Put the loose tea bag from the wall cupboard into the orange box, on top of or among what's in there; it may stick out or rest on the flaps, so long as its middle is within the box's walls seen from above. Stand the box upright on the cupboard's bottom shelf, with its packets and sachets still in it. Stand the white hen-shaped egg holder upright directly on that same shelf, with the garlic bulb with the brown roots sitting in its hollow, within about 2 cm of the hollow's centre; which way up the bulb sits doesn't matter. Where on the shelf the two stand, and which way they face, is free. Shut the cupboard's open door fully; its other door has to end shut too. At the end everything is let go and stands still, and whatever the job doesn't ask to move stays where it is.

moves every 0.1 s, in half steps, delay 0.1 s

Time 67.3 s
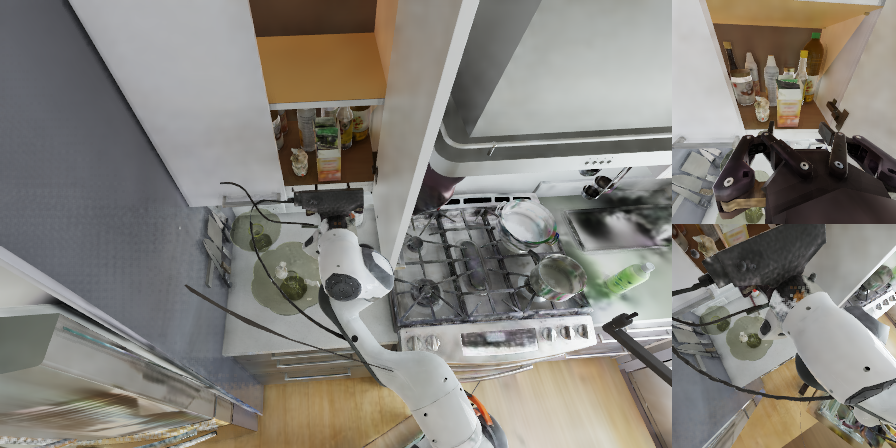C557 R496688399492529596600503507075e560720248

R521538383494498517488
R516540408493498516500
R518540407493498516485
R517540406494496517484
R519540398493496520487
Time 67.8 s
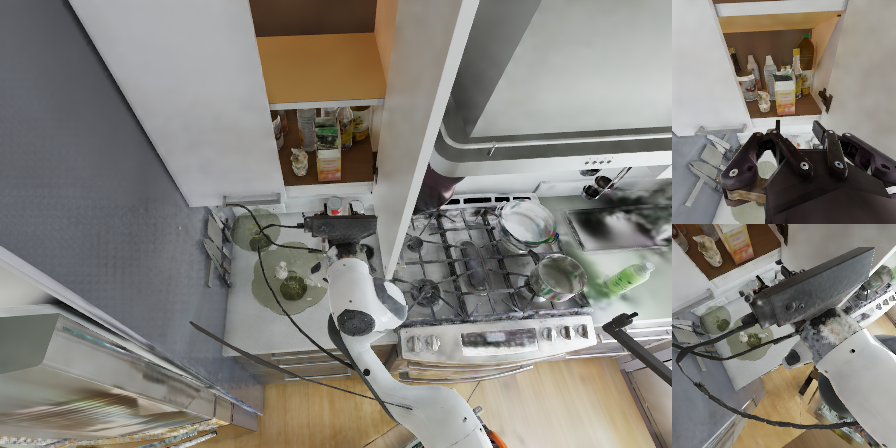C557 R500688381489528595599512508047e567719231

R515536417493496516500
R518536412494496517484
R516536408494496517484
R517536399495496519488
R513534418496496517500
